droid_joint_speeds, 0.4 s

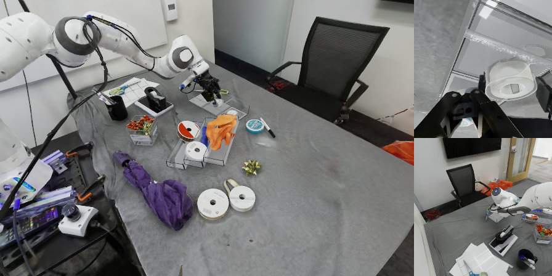R joints 26 76 -30 -57 -5 135 80, 812 22 32, 24 -49 -84, 86 50 -5, 59. Camera 269 -714 629, 39 62 -68, 82 -57 -6

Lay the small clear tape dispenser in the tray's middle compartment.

[-0.01, 0.00, 0.01, 0.01, -0.01, 0.00, 0.00, 0.79]
